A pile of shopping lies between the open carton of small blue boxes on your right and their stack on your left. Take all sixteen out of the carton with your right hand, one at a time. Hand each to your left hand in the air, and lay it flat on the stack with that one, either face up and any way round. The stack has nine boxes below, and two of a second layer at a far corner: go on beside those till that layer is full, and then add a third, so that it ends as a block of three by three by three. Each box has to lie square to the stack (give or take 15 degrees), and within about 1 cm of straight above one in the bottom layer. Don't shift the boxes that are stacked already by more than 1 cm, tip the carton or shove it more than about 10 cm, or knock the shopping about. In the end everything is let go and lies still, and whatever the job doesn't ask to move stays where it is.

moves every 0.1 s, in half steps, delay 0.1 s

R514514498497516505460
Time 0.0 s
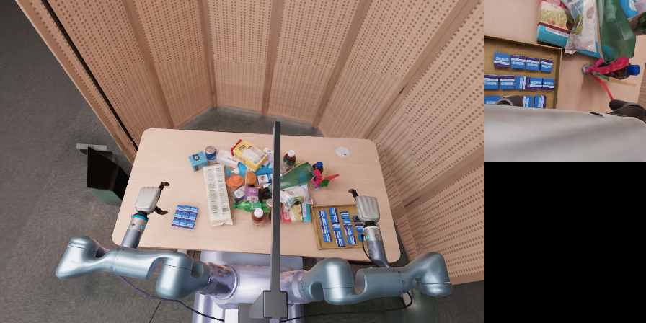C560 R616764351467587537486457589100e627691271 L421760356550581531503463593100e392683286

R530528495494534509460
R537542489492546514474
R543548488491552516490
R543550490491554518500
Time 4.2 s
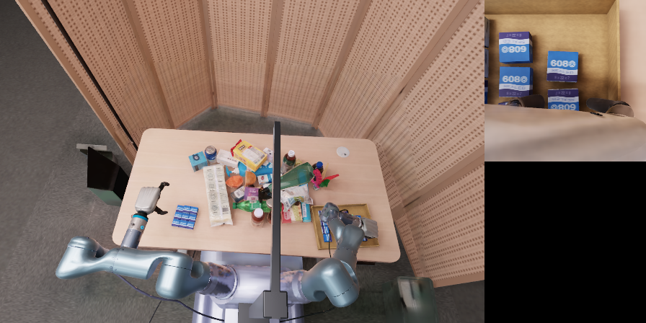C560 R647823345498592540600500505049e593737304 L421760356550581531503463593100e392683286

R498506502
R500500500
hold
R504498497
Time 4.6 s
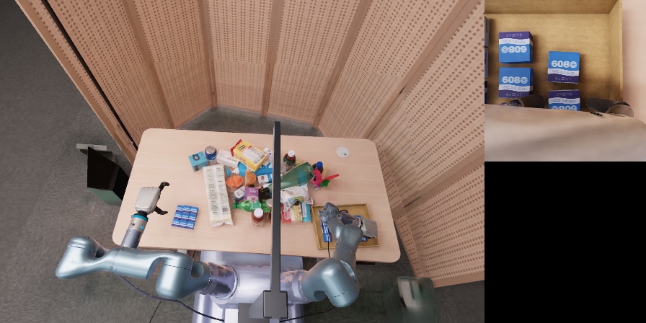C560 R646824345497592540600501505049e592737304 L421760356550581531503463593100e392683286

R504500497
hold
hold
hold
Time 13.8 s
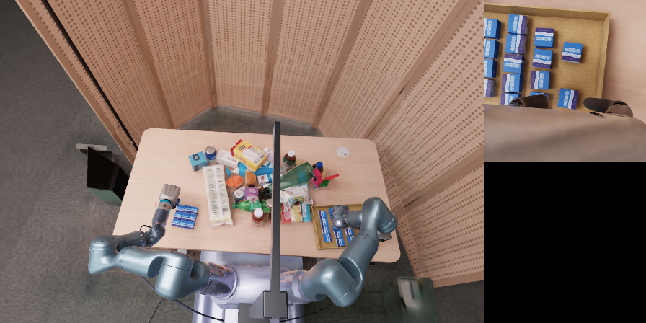C560 R647802335493594534599503511042e606700315 L420803370504600497512502599032e396708292

R493552495491518495500 L501544496503508506490
R499524496495508497500 L504520499
R498508498 L504506499
hold
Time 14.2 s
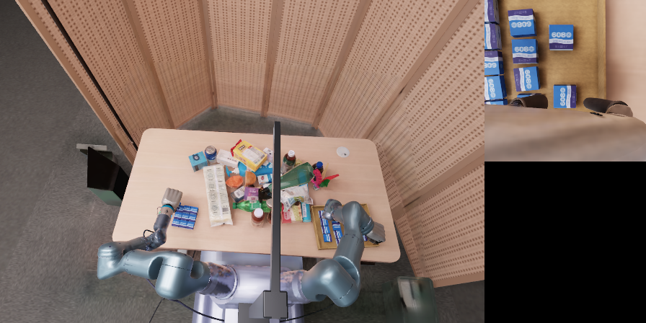C560 R647811334501596527600499500042e597715317 L419811369500600499516501599032e398716290

hold
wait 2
R498516500 L502512502
R496534501 L504524501
R496550499 L504534501
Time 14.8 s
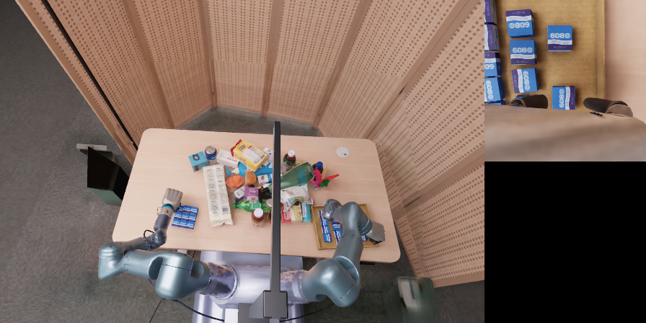C560 R647812334501596527600499500042e596717317 L419812369500600500516500599032e398717290

R499556496 L504538501
R501542496 L504530499
R502528498 L508520499
R506514499 L511510502
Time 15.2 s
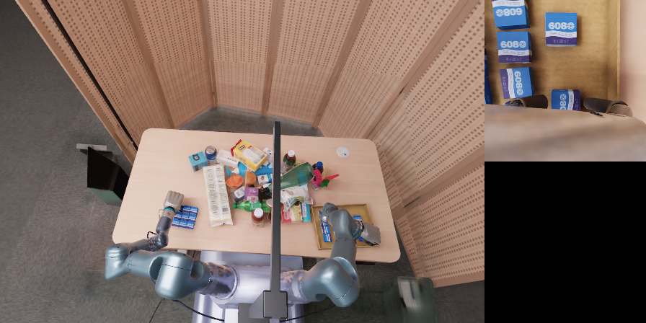C560 R647821334501596527600499500042e591727315 L420819369500600499517501599032e401722291

R502510498 L513504502
R502504498 L508500501
L506498501
hold
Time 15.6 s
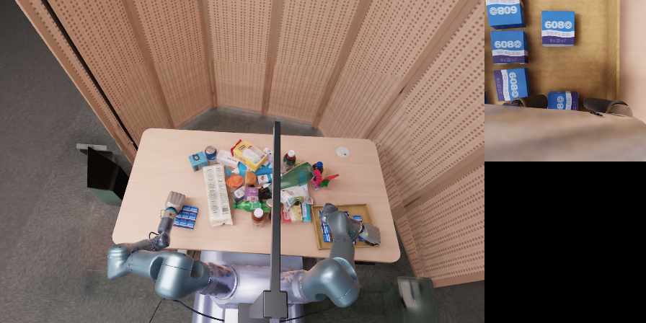C560 R647823334501596527600499500042e589729314 L421820369500600499517501599032e402723291

hold
hold
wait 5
R500500500500500500466 L498500500500500500532
R500500500500500500466 L498498500500500500532
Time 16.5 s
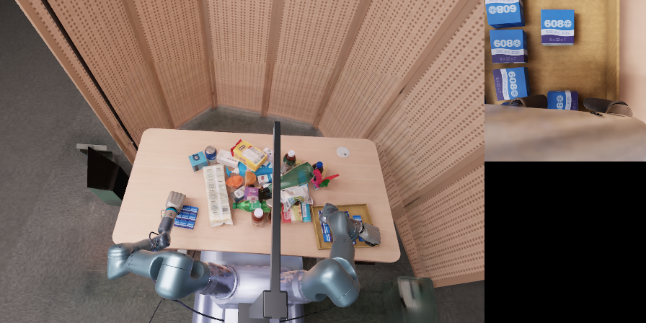C560 R648823334501596527600499500042e590729314 L422819369500600499517501599032e402723291

R500500500500500500486 L500482500500498498517
R500500500500500500486 L502468500500496498505
R500478500500500500486 L504440499494490491500
R498454500 L506418497489482486500
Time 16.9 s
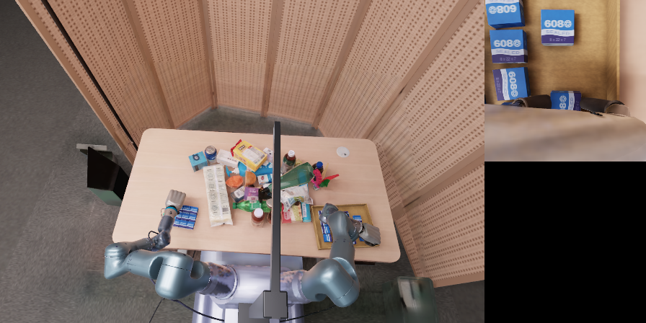C560 R647823334501596527600499500031e590729314 L422816369501600499516500599051e400721291

R499428508511492504490 L517398503489478482500
R492420512522484512490 L529392505486478478500
R483404509534474518490 L540392505486478476500
R472396513543468523490 L548394506486478476500
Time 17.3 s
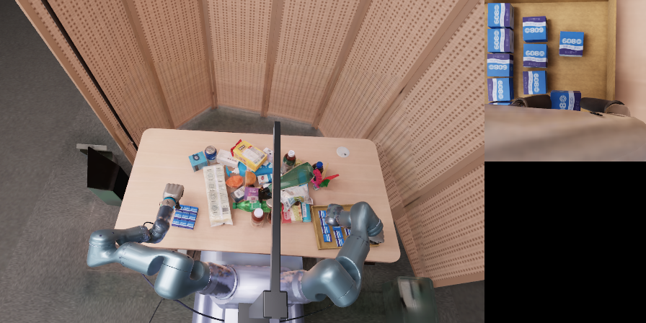C560 R644809335491592539599506508031e604707314 L428795369517598490501510599051e396700297

R454398516543464525490 L560402504485478474500
R441402525547464522490 L568408504485478472500
R426412527549464522490 L578416504485478470500
R420416530549464522490 L586420505485478470500
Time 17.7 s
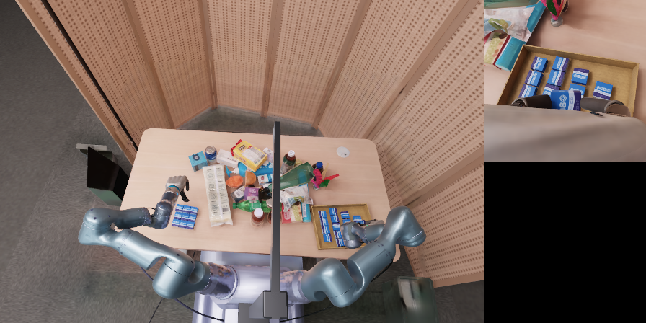C560 R632788340463569562592516536031e618686300 L441776369539591483487524596051e400679306

R410424532548462520490 L594430504484480468500
R404428533548462520490 L596436505484480466500
R392436533548462520490 L598444505482480467500
R391440536550462518490 L599448507482478467500
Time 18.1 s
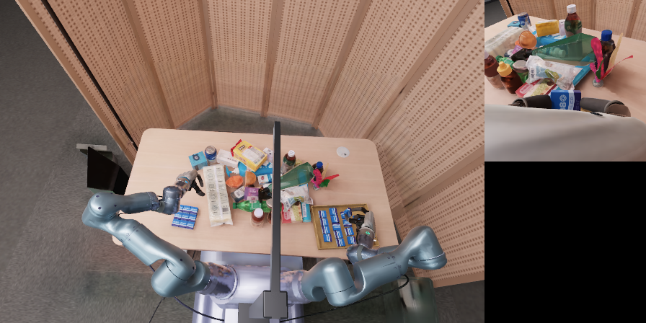C560 R613773347437537568576512564031e624685285 L460763369561576480480540589051e408666311

R380450535550462518490 L600456505482480465500
R380452535550462518490 L598462503482480465500
R374456536548462518490 L598468503482480465500
R374460536547462514490 L598474501482480465500
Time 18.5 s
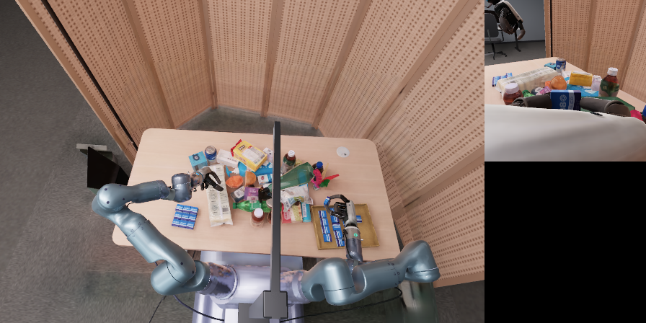C560 R588762354417504555555494583031e625699280 L480754369581556482479557579051e414663316

R370464535548460516490 L595480499480482465500
R366466534547460514490 L595484499478482465500
R364470532543460513490 L595486499477482463500
R363470530541460513490 L593490498479484463500
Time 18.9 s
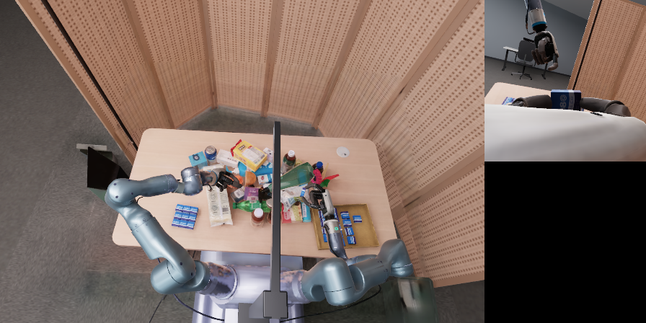C560 R562755362406480527533469589031e618717287 L499750369594531488485573567051e418667322

R372476525538462509490 L587496499482484467500
R381480519534464510490 L583498497483488473500
R403486513523474506490 L568500496491496485500
R418488508515484503490 L559500498497498494500
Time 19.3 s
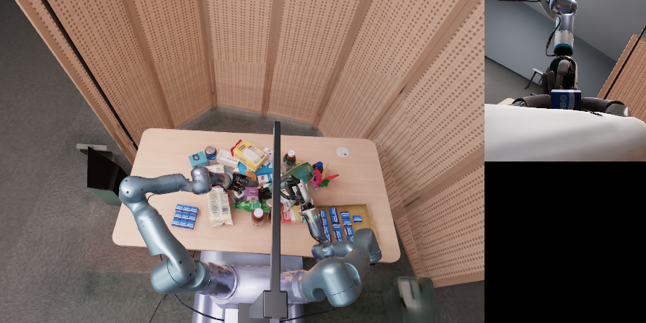C560 R537751367405470496513449585031e605730299 L516749369599510495495583556051e422675328

R444492506507492503490 L540502499
R462494503 L528502499
R482498501 L511502502
R494498501 L504502501
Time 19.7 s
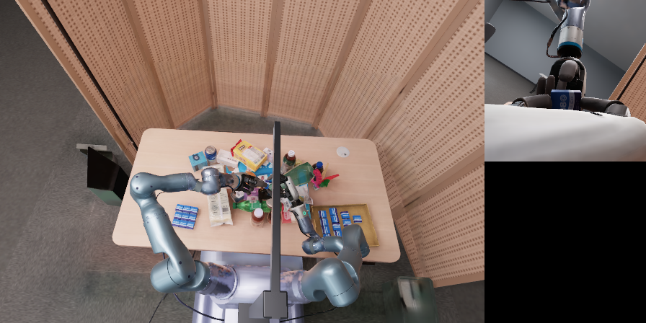C560 R527750368405469490509445583031e599733303 L523749368600508495496583555052e427677332

hold
hold
hold
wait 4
L498500500500500500460
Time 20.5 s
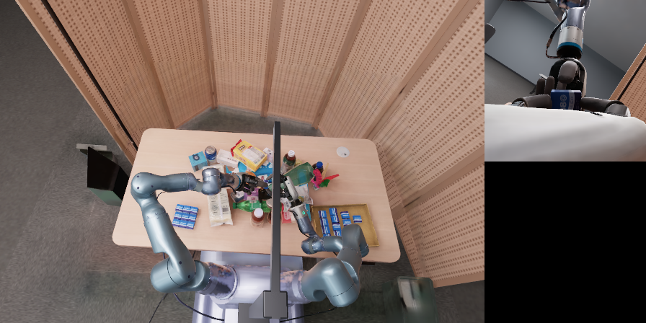C560 R526750368406469490509445583031e598733303 L524749368600508496496583555052e428677332

L498500500500500500460
L498500500500500500483
L500498500500500500485
L500498500500500500485
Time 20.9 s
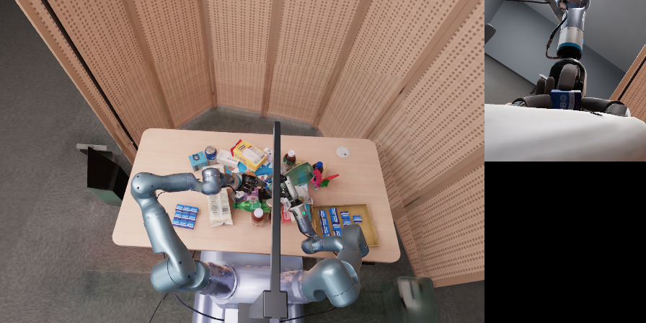C560 R526750368406469490509445583031e598733303 L524750368600508496496583555033e428677332

L498500500500500500485
R500500500500500500524
R500500500500500500524
R500500500500500500513
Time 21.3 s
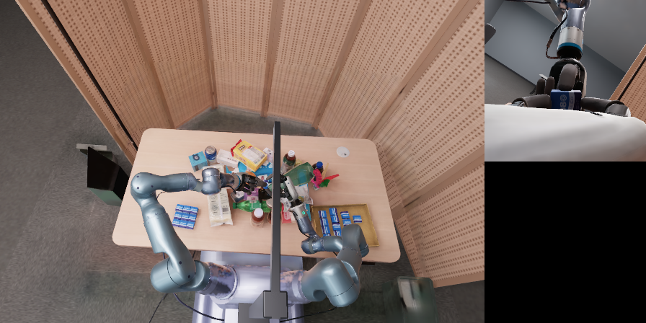C560 R526750368406469490509445583037e598733303 L524749368600508496496583555033e427677332

R498500498500500500505
hold
hold
hold
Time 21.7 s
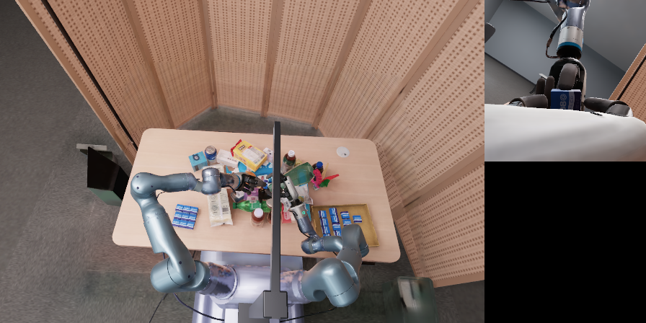C560 R526750368405469490509445583043e598733303 L523749368600508496496583555033e427677332

R522502498500500498500 L482498501502502502490
R544504496499502494500 L462496503505502503490
R584510495493508475500 L431500514515506518490
R608514491489510459500 L410502520526514530490
R631518493487514451500 L397506526531516535490
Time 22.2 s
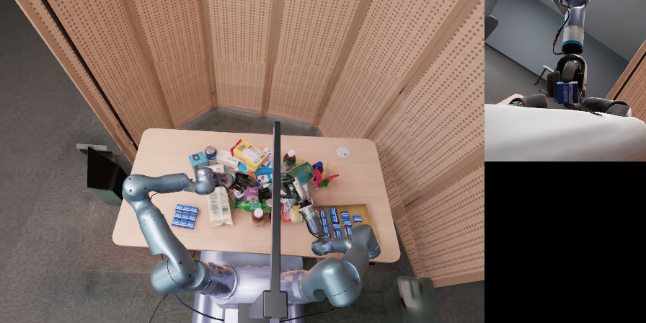C560 R538751367402480493505447585043e607725300 L514749370598517491492578562033e423674328

R634522490487514449500 L395510527531516535490
R636524488487514449500 L396518522531516537490
R634526486487514449500 L396524519531516537490
R632532487487514449500 L396532510529516538490
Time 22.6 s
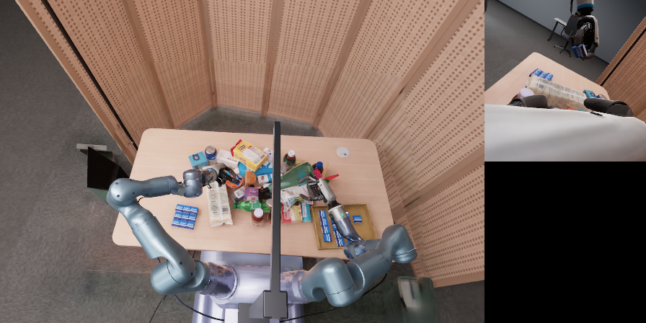C560 R565755365401516503496455589043e620704293 L493752375588545487483558580033e417668322

R632534487487514449500 L396536506529516538490
R631538485485514450500 L398544496529516538490
R631540485487514448500 L398552488529516538490
R629546485487514448500 L406562474527518538490
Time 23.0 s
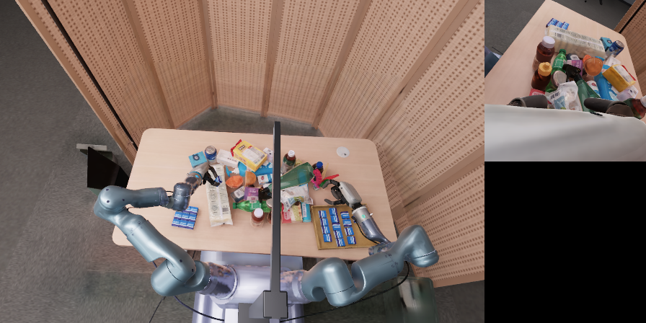C560 R592762362415552509490466593043e623689288 L471760376571570490480533592033e410671316

R625550484487514449500 L412566465525518538490
R623558484487516451500 L421574457525518538490
R619562485485516452500 L427580452525518538490
R611574484485516452500 L437588444523518537490
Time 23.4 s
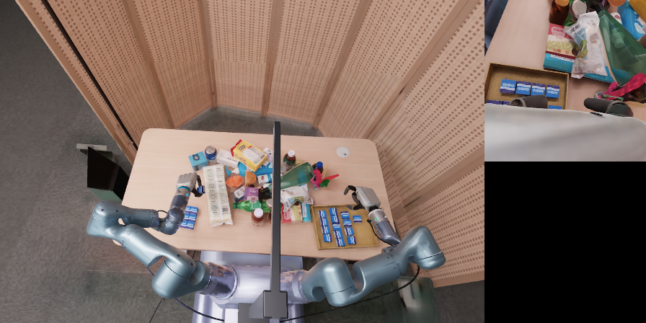C560 R618774360442581511489479597043e624686287 L452773370546589498488508599033e402686310

R603584486487514451500 L444594445523518537490
R585598485486514454500 L454602447523518537490
R573606487486516456500 L465608449523518537490
R545602492489514463500 L483600462519518529490
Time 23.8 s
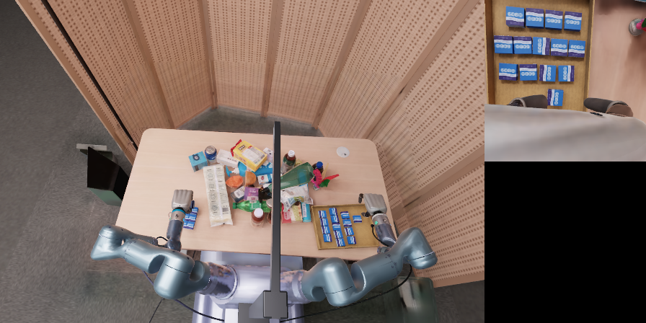C560 R639792357478597506492492599043e623695288 L440792360519598511502489599033e399709300

R528594495492512469500 L493590473517516525490
R510570498494510479500 L502564487511510518490
R502548500498508488500 L506546491506506509490
R501520504 L506520499503504504490
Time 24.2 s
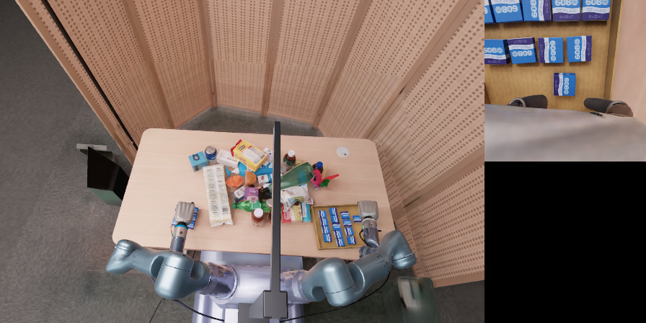C560 R644808356498600501498499600043e620710291 L437807355504598519513481597033e404725295

R500504502 L504508497
R504496501
hold
hold
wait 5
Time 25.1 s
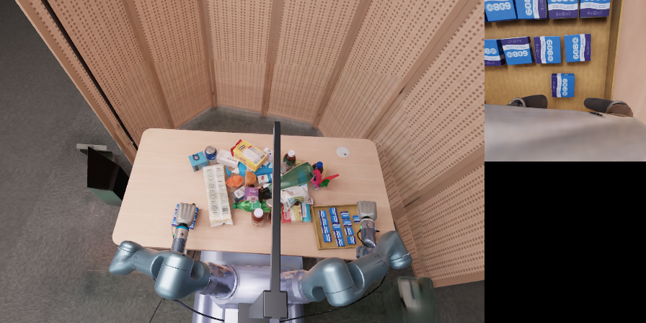C560 R645811356500600501499499600043e619713291 L438810355503598520515480597032e406727294

R500506500 L500502500
R498512498 L500506500
R495516497 L500510500
R497516496 L500510500
R497516496 L500510498
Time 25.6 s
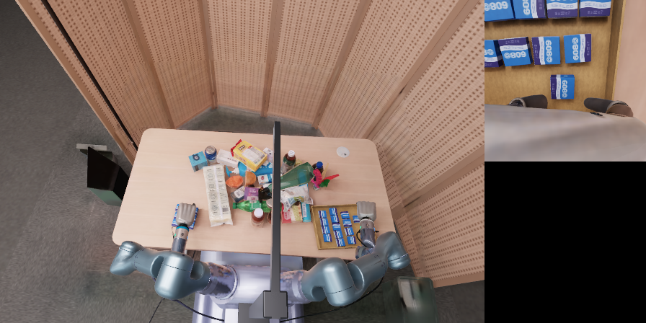C560 R645812356501600502500498600043e618715291 L438811355503598520515480597032e406728294

R497518496 L502510498
R497514496 L502508498
R497512496 L500508498
R497514496 L498510498
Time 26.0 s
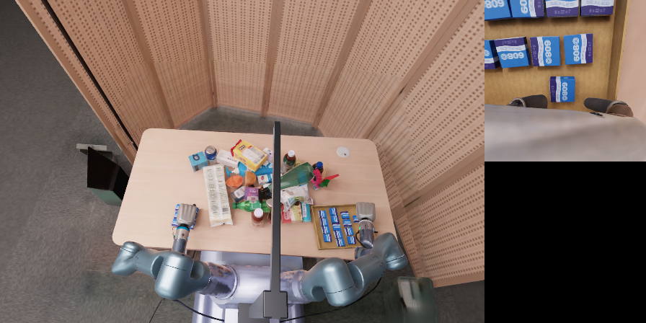C560 R645814356501600502500498600043e617718291 L438813355503598520515479597032e407729294

R497518496 L498510498
R497518496 L499510496
R497518496 L499512496
R497516496 L500512498
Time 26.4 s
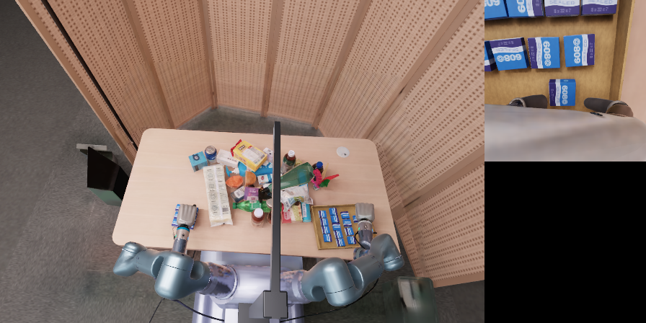C560 R645817356501600502500498600043e616720290 L438815355503598520515479597032e408731294

R497516496 L500510498
R497518496 L500510498
R497516496 L498510498
R497514496 L497508496
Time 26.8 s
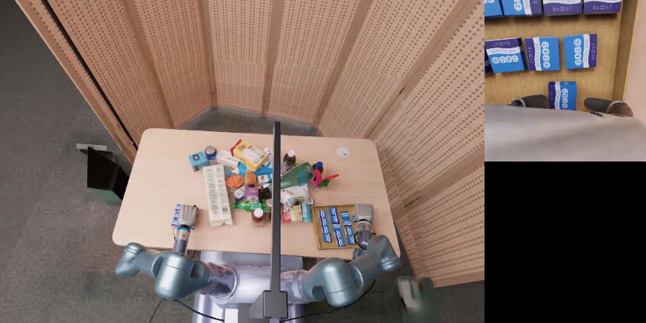C560 R645819356501600502500498600043e615723290 L438816355503598520515479597032e409732294

R498514498 L499506496
R497516496 L500506498
R497514496 L498506500
R497512496 L498506502
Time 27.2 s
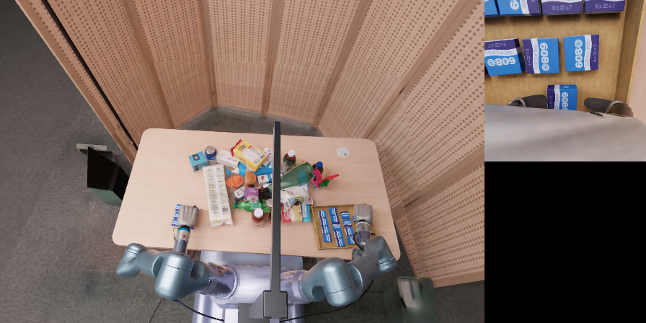C560 R645822356500600502500498600043e614725290 L438818355503598520515480597032e410733293

R497508496 L500506502
R497506496 L500506502
R498502498 L500504502
R498502498 L500504502
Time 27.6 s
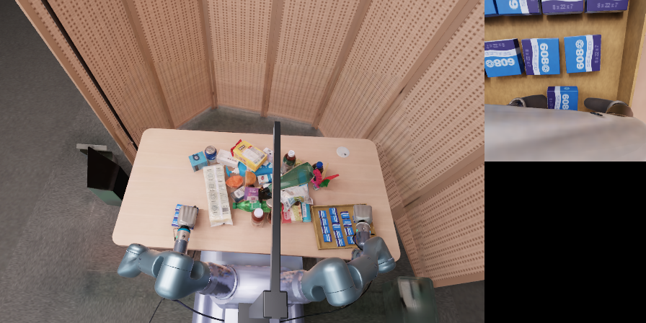C560 R645823356501600502500498600043e613726290 L438819355503598520515480597032e410733293

L500504502
L500500500
hold
hold
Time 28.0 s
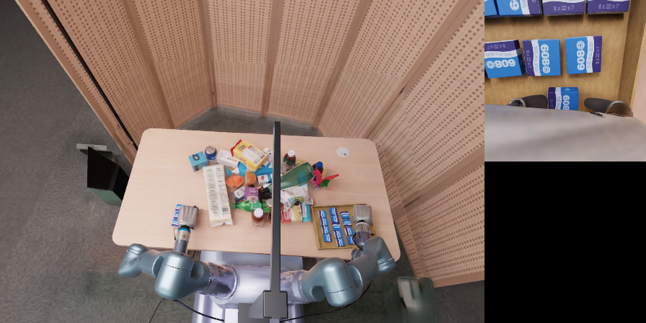C560 R644823356500600501500499600043e613726290 L438819356503598520515479597032e411734293

hold
L498498502
R498502500498498500500 L498494502
L498494502
L498496502
hold
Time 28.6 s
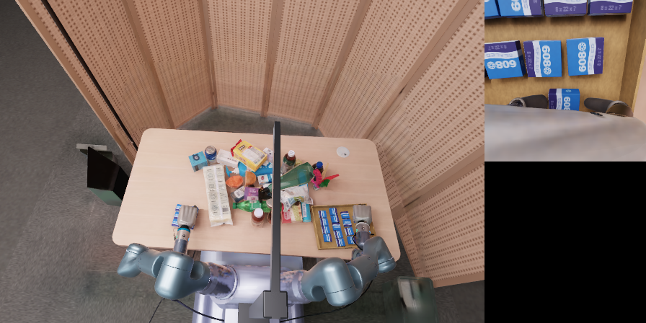C560 R644823356500600500499500600043e613726290 L438819356503598520515480597032e410733294

hold
R500498502498500500466 L498498500502500500531
R500500500498500500466 L500498500502500500531
R500500500500500500486 L500480500500500500517
